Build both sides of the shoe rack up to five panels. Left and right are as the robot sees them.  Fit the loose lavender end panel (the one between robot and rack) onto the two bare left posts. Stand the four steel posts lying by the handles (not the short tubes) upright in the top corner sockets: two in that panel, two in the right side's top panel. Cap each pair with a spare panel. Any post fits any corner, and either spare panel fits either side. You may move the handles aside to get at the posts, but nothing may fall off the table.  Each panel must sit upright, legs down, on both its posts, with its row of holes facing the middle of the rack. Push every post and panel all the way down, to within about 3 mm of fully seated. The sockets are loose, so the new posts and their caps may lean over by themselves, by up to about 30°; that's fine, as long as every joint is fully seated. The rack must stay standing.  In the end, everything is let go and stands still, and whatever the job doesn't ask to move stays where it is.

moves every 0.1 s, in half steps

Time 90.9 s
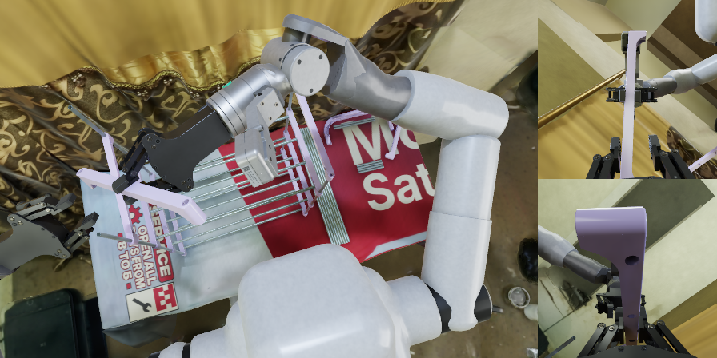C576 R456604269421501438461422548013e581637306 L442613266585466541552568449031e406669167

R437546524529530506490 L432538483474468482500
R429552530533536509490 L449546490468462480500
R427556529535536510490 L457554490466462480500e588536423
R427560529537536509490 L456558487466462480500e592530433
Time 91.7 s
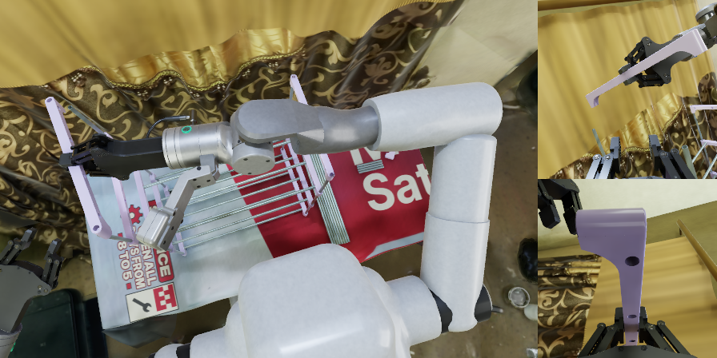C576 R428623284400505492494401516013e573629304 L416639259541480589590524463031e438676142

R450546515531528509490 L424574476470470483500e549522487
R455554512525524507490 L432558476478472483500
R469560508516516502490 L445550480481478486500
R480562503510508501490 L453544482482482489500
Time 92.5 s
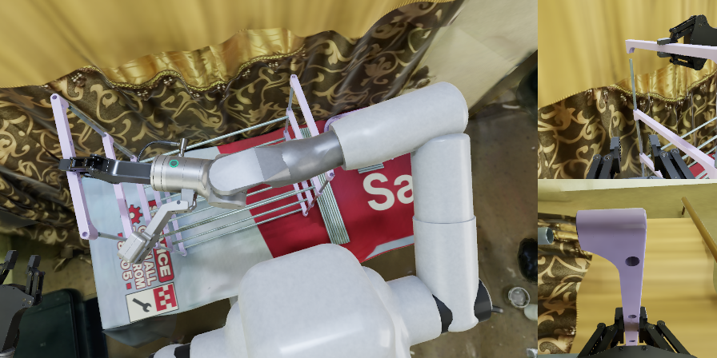C576 R420638287400500509500400499013e563630304 L400654254518498598598504482031e447679140

R498504499
hold
hold
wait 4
R501502502498502501490e501504502
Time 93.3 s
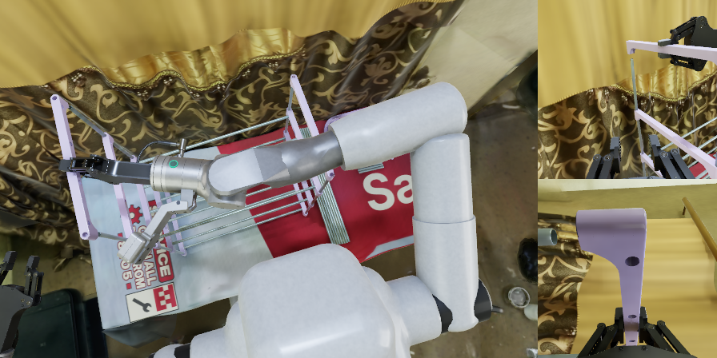C576 R419638288400500509500400498013e563631304 L399654254518498598598505482031e447679140

R504506507497502503490e503510505
R505510505e505512505
R503508505e505508504
hold
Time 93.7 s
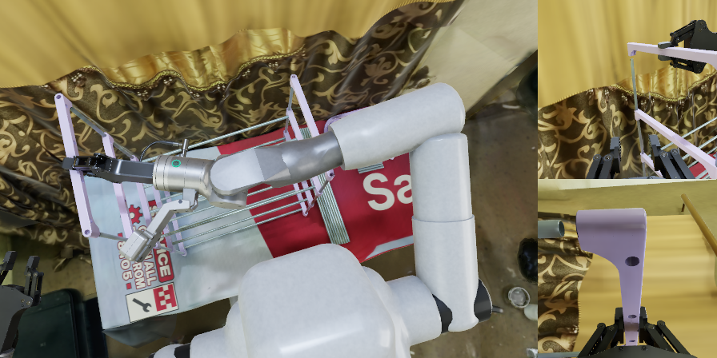C576 R420639288400498510502400500013e563632305 L399654254518498598598505482031e447679140

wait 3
R502504501
R502508499
R500510500
R500512500
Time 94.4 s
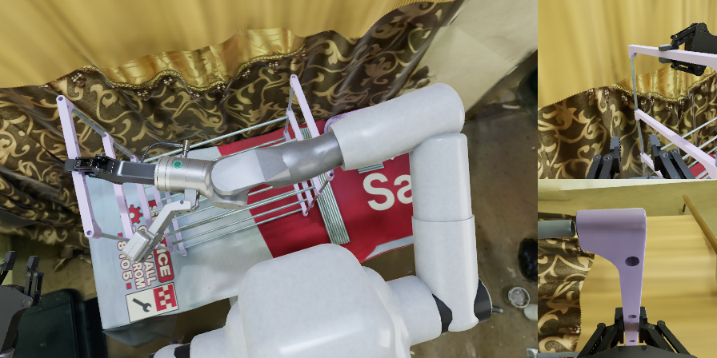C576 R420641288400498509502400500013e563633305 L399654254518498598598505482031e447679140

R499510502
R500512500
R499512498
R499510498
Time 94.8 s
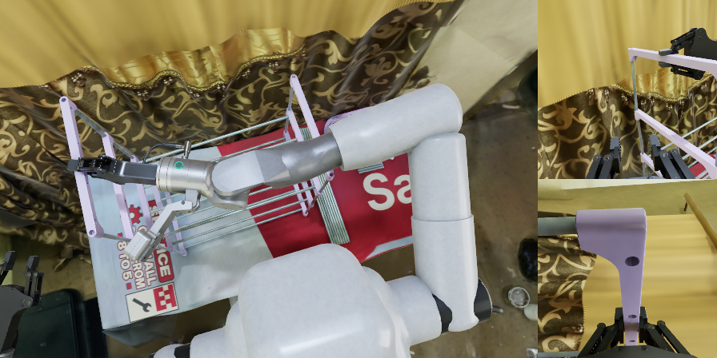C576 R420643289400498510502400500013e563634305 L399654254518498598598505482031e447679140

R499510498
R500512500
R501512498
R501512498501500498490
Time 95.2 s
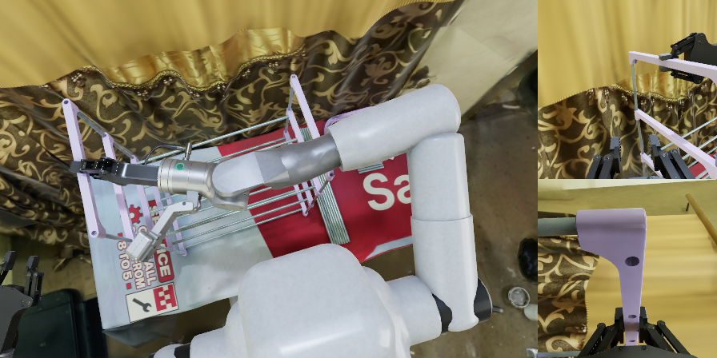C576 R420645288400499509501400500013e563635305 L399654254518498598598505482031e447679140

R500510500
R498510499
R498506499
R500506500
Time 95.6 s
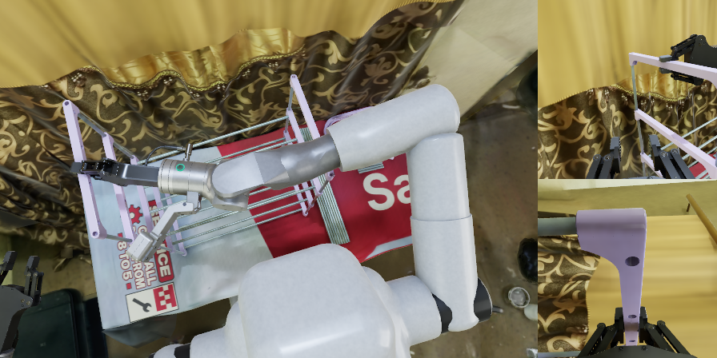C576 R420645288400499509501400499013e563635306 L399654254518498598598505482031e447679140

R500506500
R500506500
R500506500
R500506500
R500504500
R500504500
R500504500501498498519
R500504500501498498519
R499504502498500499516
R499492502
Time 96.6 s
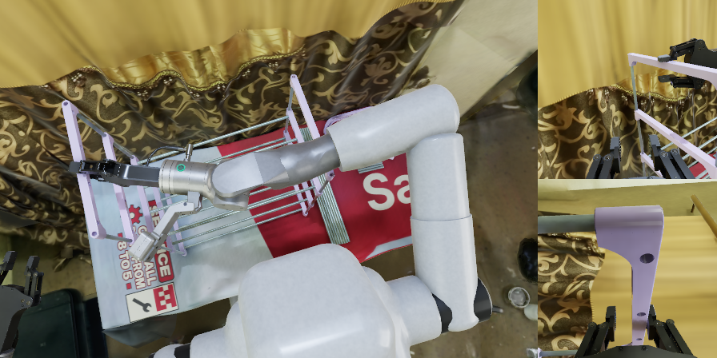C576 R420647288400500509500400499030e563635306 L399654254518498598598505482031e447679140

R500490500
R500492500
R500496500
R517496499
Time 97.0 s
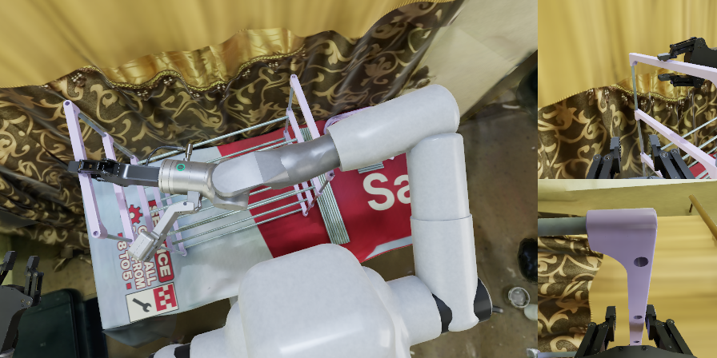C576 R420646288400499509501400500030e564635306 L399654254518498598598505482031e447679140

R534498497
R563494499501502498500
R582490503499502496500
R602492523495504490500 Le498516506
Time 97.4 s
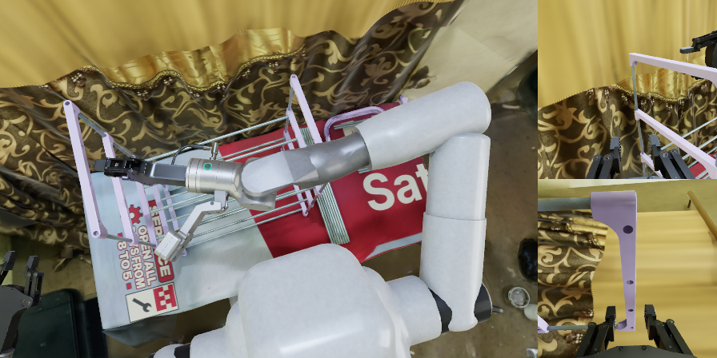C576 R434645290401502510498400501030e577634305 L399655254518498598598505482031e447680140

R613498543492506485500 Le498516506
R616504560489510480500
R614510568488510478500
R611512571487512480500
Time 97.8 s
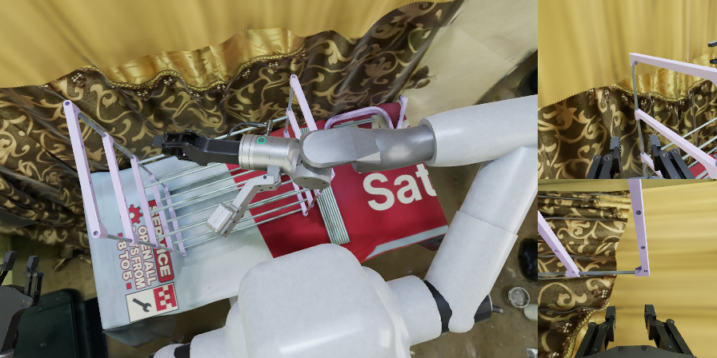C576 R457647301403518515484402510030e601632299 L399654254518497598598505482031e447681141

R610518575487514480500
R608524573487514480500
R610524575487516482500
R610528575485518481500
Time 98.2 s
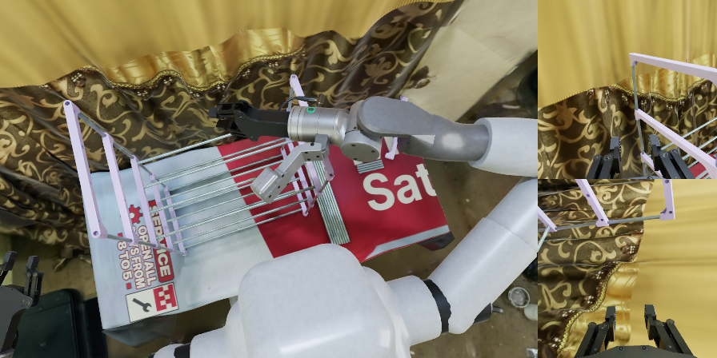C576 R479653316408534522471407522030e619635290 L399654254518497598598505482031e447681141

R610528575484518483500
R608530573484520485500
R610532573484522485500
R609538569484522485500
